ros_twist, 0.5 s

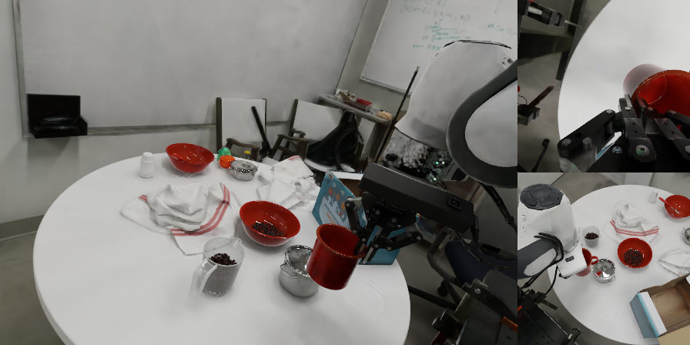R 361 22 190, 3 2 -100, 94 34 3, 4. Camera 247 497 485, 57 -71 -41, -69 -69 24

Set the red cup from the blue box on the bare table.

twist: {linear: {x: -0.030, y: 0.099, z: -0.096}, angular: {x: 0.01, y: 0.00, z: -0.01}}
gripper: {position: 0.000}
